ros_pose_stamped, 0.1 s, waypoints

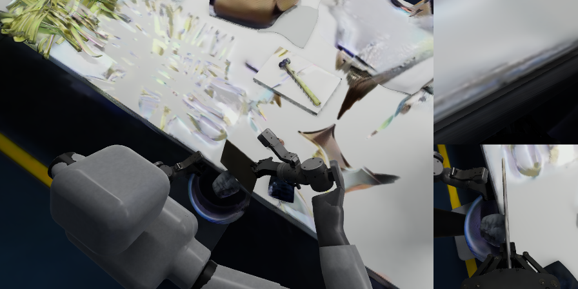R 345 -154 208, -6 58 -81, 95 -21 -23, 4. L 296 43 -117, 65 -37 -67, -42 -90 9, 9. Camera 124 -150 1014, 25 17 -95, 57 -82 0
right_pose: {position: {x: 0.3452, y: -0.1543, z: 0.2081}, orientation: {x: -0.763, y: -0.569, z: -0.156, w: 0.266}}
right_gripper: {position: 0.0039}
left_pose: {position: {x: 0.2955, y: 0.0427, z: -0.1173}, orientation: {x: 0.896, y: -0.180, z: 0.386, w: 0.128}}
left_gripper: {position: 0.0085}

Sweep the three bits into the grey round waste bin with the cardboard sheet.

right_pose: {position: {x: 0.3823, y: -0.1634, z: 0.2473}, orientation: {x: -0.753, y: -0.588, z: -0.191, w: 0.224}}
right_gripper: {position: 0.0000}
left_pose: {position: {x: 0.2957, y: 0.0432, z: -0.1173}, orientation: {x: 0.896, y: -0.179, z: 0.386, w: 0.127}}
left_gripper: {position: 0.0000}
